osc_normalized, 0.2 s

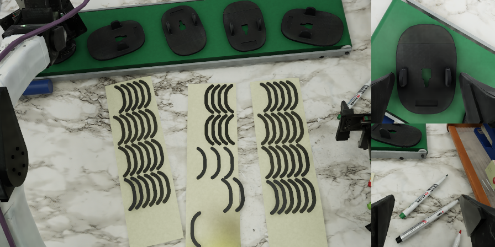R 361 -256 81, 99 3 -10, 4 -100 9, 87. L 534 390 61, 62 45 -64, 59 -81 0, 87. Camera 4 0 852, 38 10 -92, 4 -99 -9

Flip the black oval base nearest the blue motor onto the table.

[0.000, 0.000, 0.000, 0.000, 0.000, 0.000, -1.00, 0.005, -0.003, 0.007, 0.002, -0.008, 0.000, -1.00]
